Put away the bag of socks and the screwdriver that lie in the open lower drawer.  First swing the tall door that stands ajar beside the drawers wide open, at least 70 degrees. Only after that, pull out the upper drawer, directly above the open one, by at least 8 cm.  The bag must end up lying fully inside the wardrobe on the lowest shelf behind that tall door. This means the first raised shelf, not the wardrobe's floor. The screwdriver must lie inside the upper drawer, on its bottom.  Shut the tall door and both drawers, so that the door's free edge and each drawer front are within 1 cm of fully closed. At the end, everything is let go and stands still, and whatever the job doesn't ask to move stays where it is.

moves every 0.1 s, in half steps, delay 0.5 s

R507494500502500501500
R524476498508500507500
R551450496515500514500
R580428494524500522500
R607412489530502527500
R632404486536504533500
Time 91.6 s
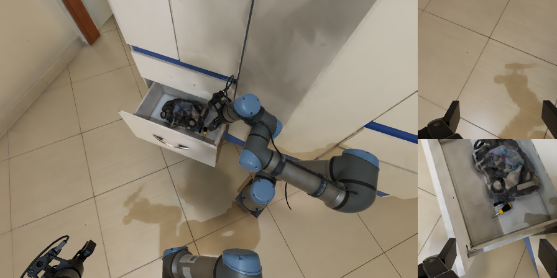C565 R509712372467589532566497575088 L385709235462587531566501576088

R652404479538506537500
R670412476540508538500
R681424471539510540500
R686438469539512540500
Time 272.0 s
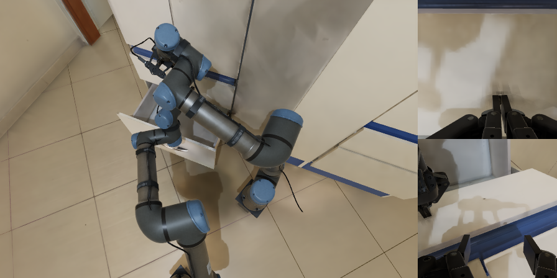C565 R456675423482586548420459544061 L482722426534541584593500463004

L504498505
L505498508
L504498505
L504498505
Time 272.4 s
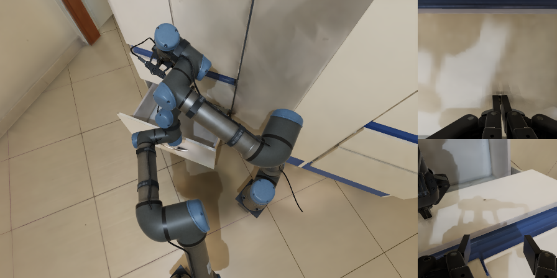C565 R456675423482586548420459544061 L482722427534541584593500463004

L504498505
L505498508
L504498505
hold
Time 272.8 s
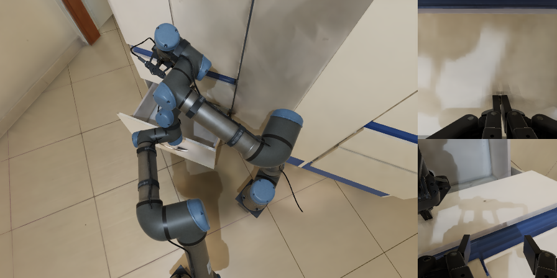C565 R456675423482586548420459544061 L482722428534541584593500463004

hold
hold
hold
L502498501502500501524
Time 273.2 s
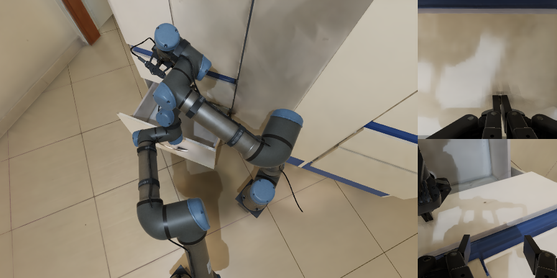C565 R456675423482586548420459544061 L483722428534541584593500463004

L502498501502500501524
L502498501502500501524
L498502499500500500512
L497504501
hold
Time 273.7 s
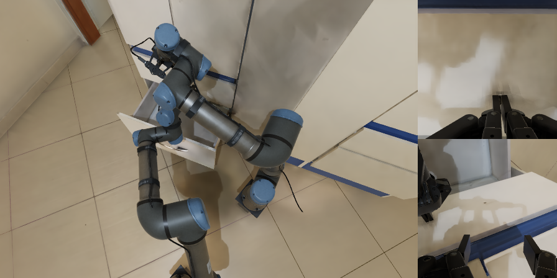C565 R456675423482586548420459544061 L483722428534541584593500463004

hold
hold
hold
hold
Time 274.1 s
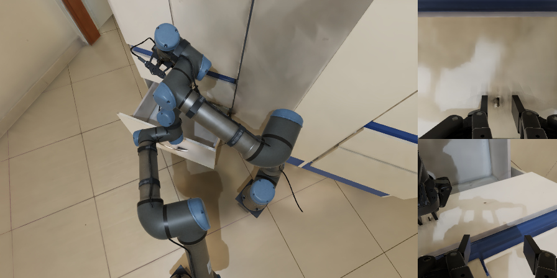C565 R456675423482586548420459544061 L483721428534541585593500463028

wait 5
L494500494
L481504481
L460508462
L442506437499500502500
L427512416
L421518394
L420522377
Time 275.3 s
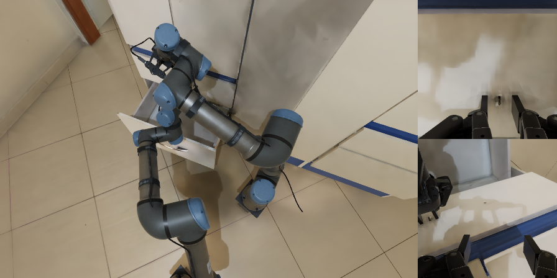C565 R456675423482586548420459544061 L482723428534541585593500463028

L426524363
L435528352
L448530345
L461532346
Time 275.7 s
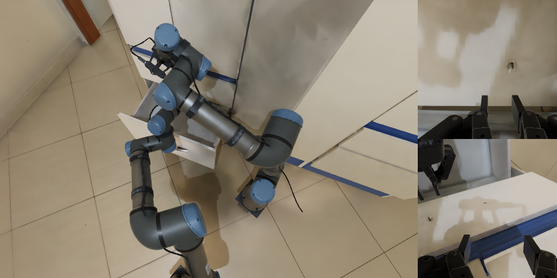C565 R456675423482586548420459544061 L470726414534542584593500463028

L473530354
L486528368
L495522388501500498500
L499516416
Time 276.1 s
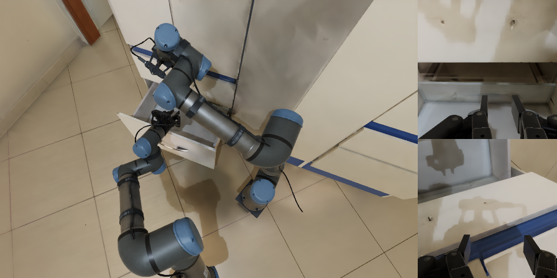C565 R456675423482586548420459544061 L458732389534542584593500463028

L501510447
L500502477
L501498494
L501496498
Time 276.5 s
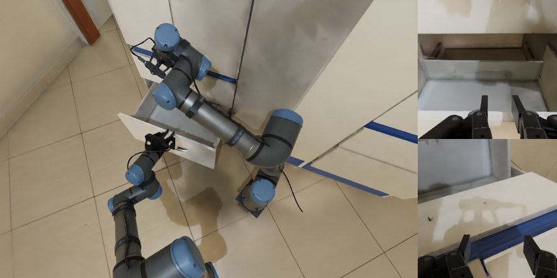C565 R456675423482586548420459544061 L454738364534542584593500463028

L501496498
L501496498
hold
hold
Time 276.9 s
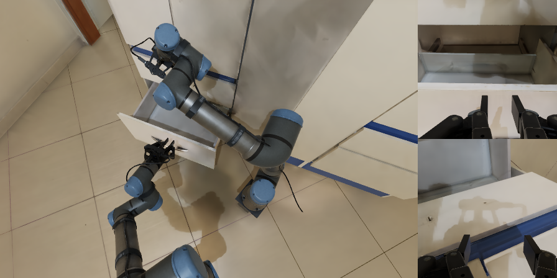C565 R456675423482586548420459544061 L454740358534541584593499463028

hold
hold
L502512501
L502524504
L503534507
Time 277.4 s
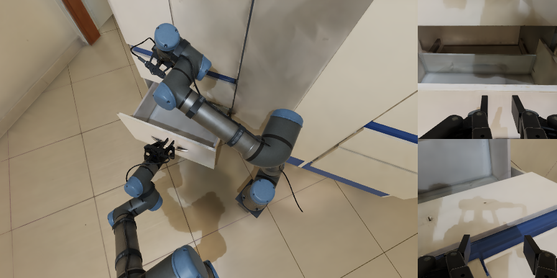C565 R456675423482586548420459544061 L454739358534541584593500463028

L502536508
L503536507
L503536507
L502528504
L504522512
L508518521
L511520528
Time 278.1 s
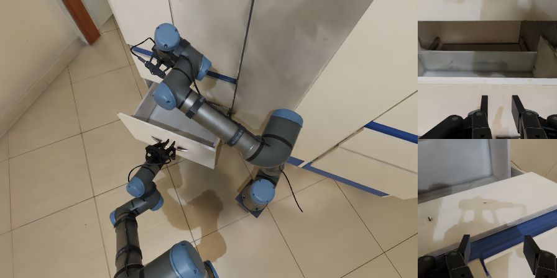C565 R456675423482586548420459544061 L454745359534541585593500463028

L510520529
L510518527
L510512529
L512506531
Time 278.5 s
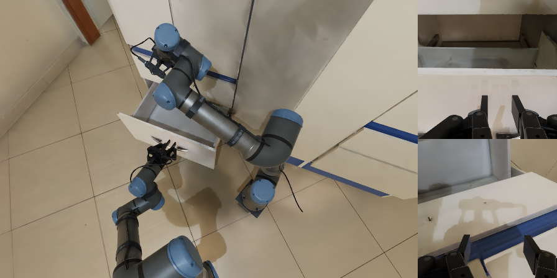C565 R456675423482586548420459544061 L455749360534541584593500463028

L513504533
L514504532
L514504532
L514504532
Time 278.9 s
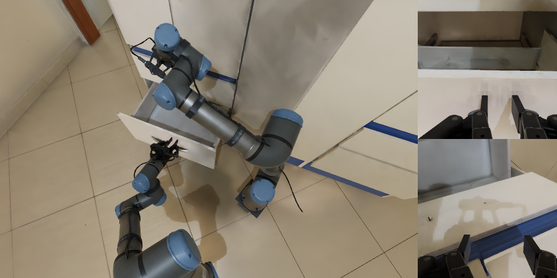C565 R456675423482586548420459544061 L457752365534541584593500463028

L514504534
L514504534
L510504522
L508504521
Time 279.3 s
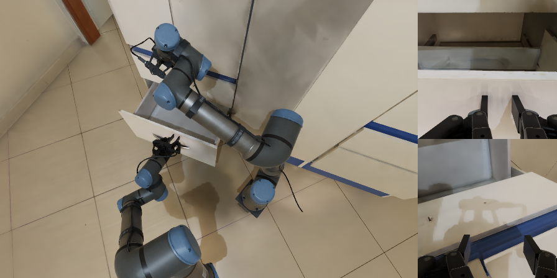C565 R456675423482586548420459544061 L459753370534541584593500463028

L509504524
L513502533
L513502533
L513502533
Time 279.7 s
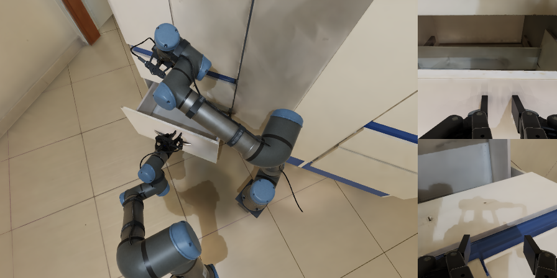C565 R456675423482586548420459544061 L462753376534541584593500463028

L513502533
L514504532
L514504532
L510504522
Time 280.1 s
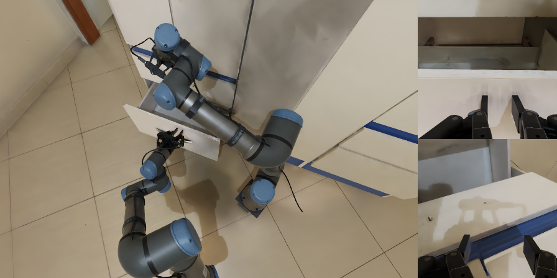C565 R456675423482586548420459544061 L463753380534541584593500463028

L510502522
L511502525
L513502533
L514502534
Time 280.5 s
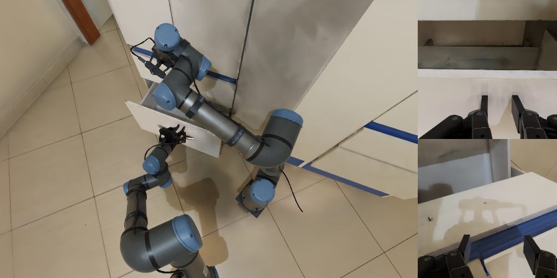C565 R456675423482586548420459544061 L465753386534541585593500463028

L513502533
L514504534
L514504532
L514504532
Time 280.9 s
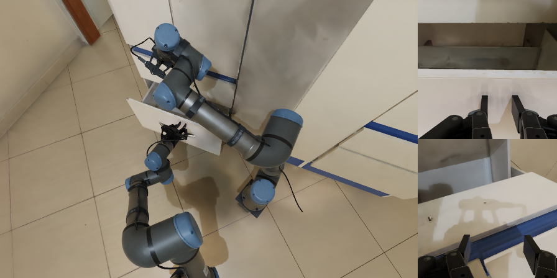C565 R456675423482586548420459544061 L467753390534541584593500463028

L509504520
L510504522
L511502525
L514502534
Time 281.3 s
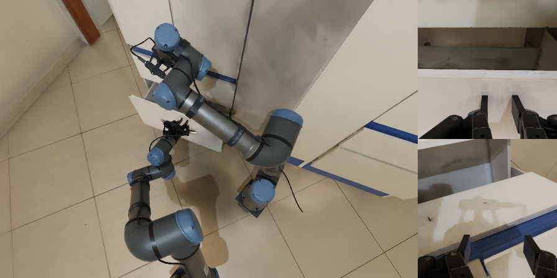C565 R456675423482586548420459544061 L469753396534541585593500463028

L513502533
L514504532
L514504532
L515504533
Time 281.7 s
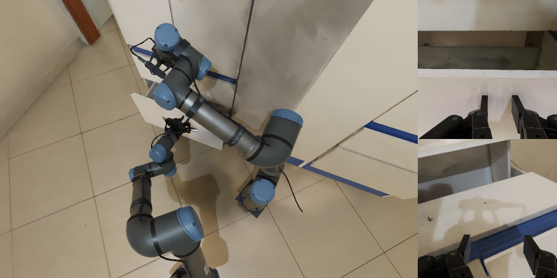C565 R456675423482586548420459544061 L471753400534541584593500463028

L514504534
L510504522
L510504522
L510504522
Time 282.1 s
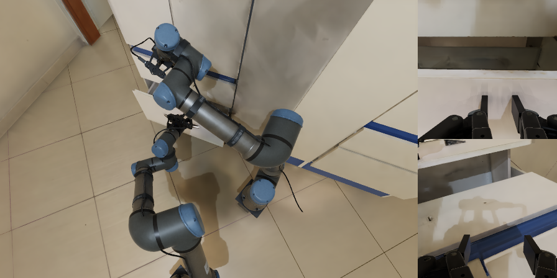C565 R456675423482586548420459544061 L473753405534541585593500463028

L514504532
L514504532
L514504534
L514504532
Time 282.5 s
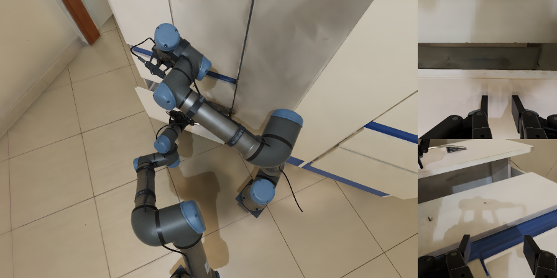C565 R456675423482586548420459544061 L475753410534541584593500463028

L513504529
L512504526
L511504525
L510504522
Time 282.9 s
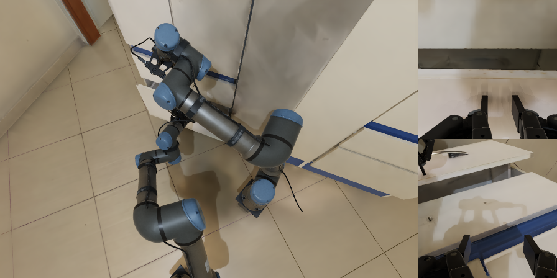C565 R456675423482586548420459544061 L477753415534541584593500463028

L509504520
L509504517
L507504516
L507504516
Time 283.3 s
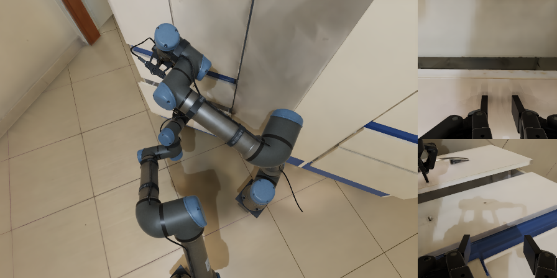C565 R456675423482586548420459544061 L479753420534541584593500463028

L508504514
L506504513
L505504510
L505504510
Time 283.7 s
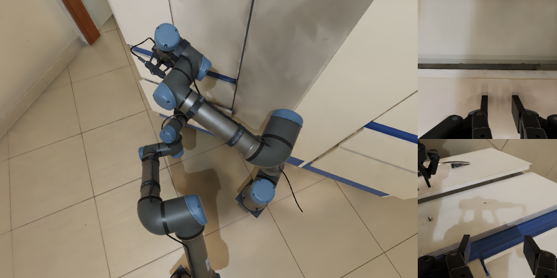C565 R456675423482586548420459544061 L480753423534541584593500463028

L504504509
L504504509
L503504507
L503504507
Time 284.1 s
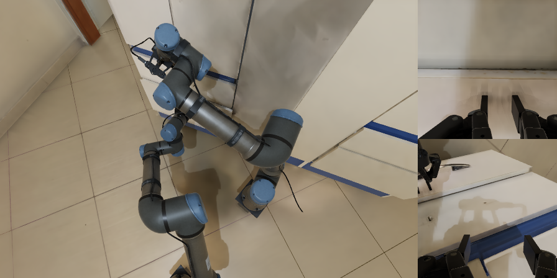C565 R456675423482586548420459544061 L481753425534541584593500463028

L503504507
L505504508
L505504508
L505504508
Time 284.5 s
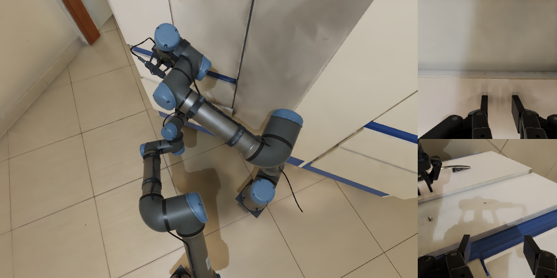C565 R456675423482586548420459544061 L482753426534541584593500463028

L505504508
L503504507
L503504507
L503504507
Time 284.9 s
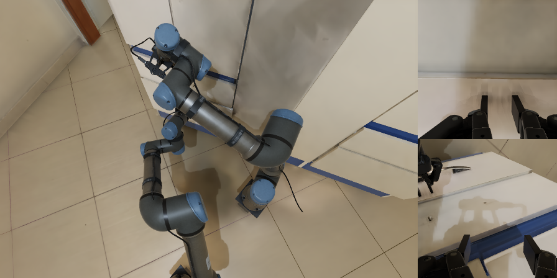C565 R456675423482586548420459544061 L482753427534541584593500463028

L505504508
L506504506
L504504505
L503504502
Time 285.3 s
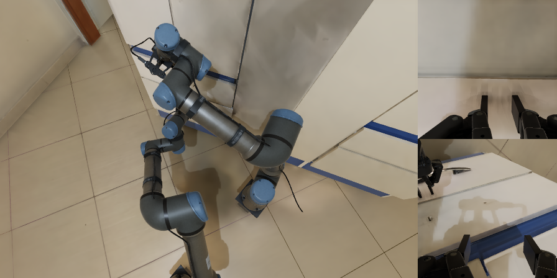C565 R456675423482586548420459544061 L482753428534541584593500463028

L503504502
L502504501
L502504501
hold
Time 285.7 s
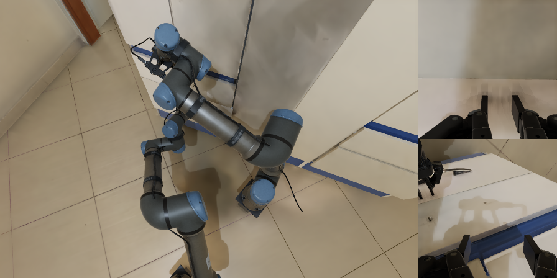C565 R456675423482586548420459544061 L483753429534541584593500463028

hold
hold
hold
L501500503
L502500504
L501500505
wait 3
L500500500
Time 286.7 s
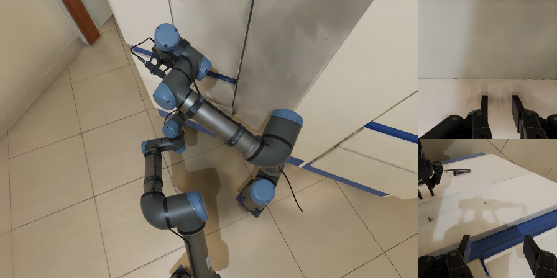C565 R456675423482586548420459544061 L483753429534541584593500463028

hold
hold
hold
hold
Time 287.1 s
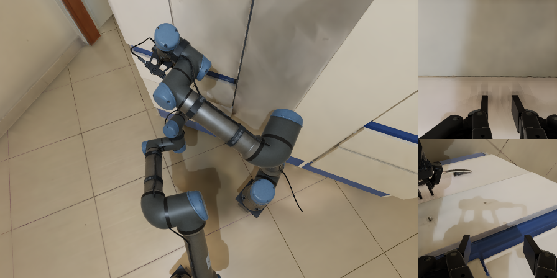C565 R456675423482586548420459544061 L483755429534542584593499463028

R500500500500500500528 L495498490498500499540
R500500500500500500528 L490496478498500499540
R500500500500500500526 L486490468500500500540
R500500500500500500514 L486482468502500501540
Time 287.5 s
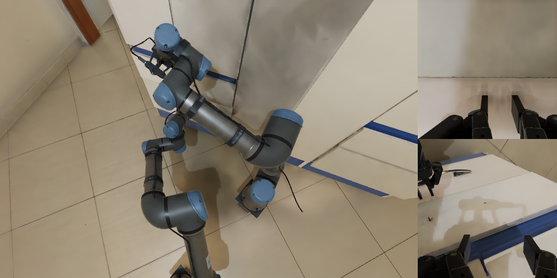C565 R456675423482586548420459544061 L483754429534541584593500463028

L485482470502500501533
L485482470500500500520
L485484470500500500508
L491486480
